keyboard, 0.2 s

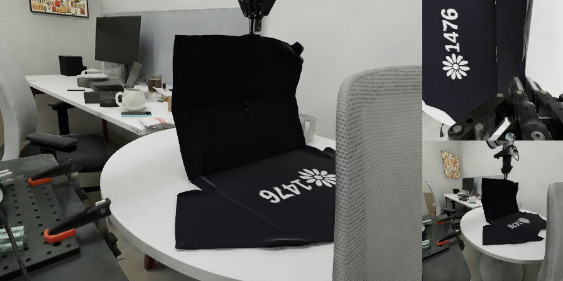R 116 -41 804, 4 100 -1, -57 3 82, 9. Camera 345, 2 33 94, 100 -6 0

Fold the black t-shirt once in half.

> x9
